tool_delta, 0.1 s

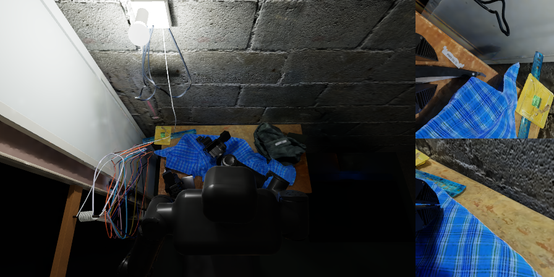R -63 1277 511, -48 68 56, 44 73 -52, 0. L -222 1287 279, -34 73 59, 87 1 49, 30. Camera 1306, -1 93 37, 100 1 0

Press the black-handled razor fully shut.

R497503504500500499500 L501501498499500500475
